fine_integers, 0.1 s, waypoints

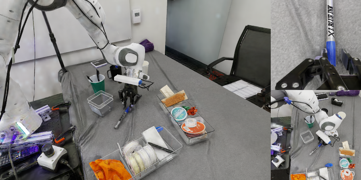R 490 -85 23, -40 -29 -87, -62 79 2, 28. Camera 254 -734 610, 34 75 -57, 89 -45 -6
48965,-8484,2258,8695,-24982,2005,2803

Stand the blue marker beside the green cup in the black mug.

49196,-9160,1912,8622,-24880,2299,3
